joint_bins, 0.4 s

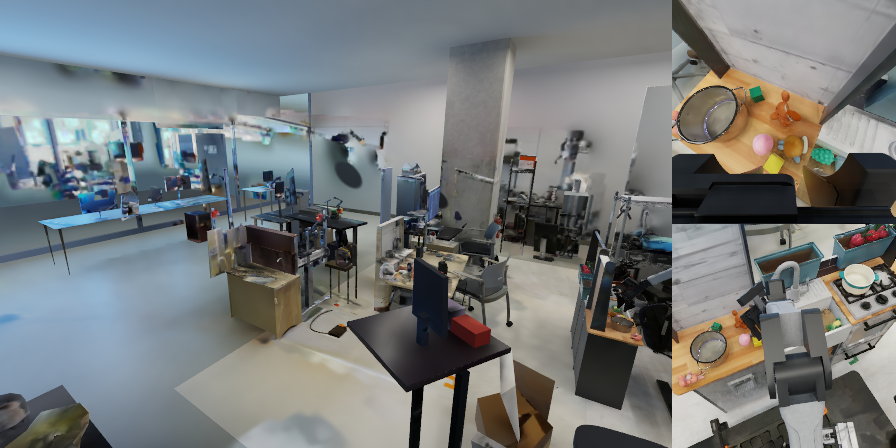R joints -14 148 101 -14 -29 -34, 539 -68 236, 53 37 -76, 49 -87 -8, 60. Camera 1027 2990 1475, 56 -79 -25, -81 -58 0

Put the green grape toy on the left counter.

106 137 115 168 122 173 206
